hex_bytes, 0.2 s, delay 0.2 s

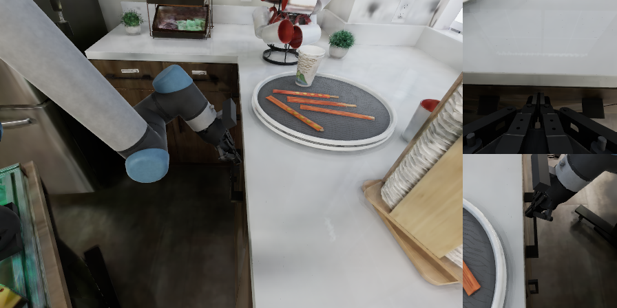R 29 463 473, 55 84 0, 1 0 -100, 1. Camera 407, 2 69 73, 100 -3 0

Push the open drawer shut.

7BA8027A6800800800FE9
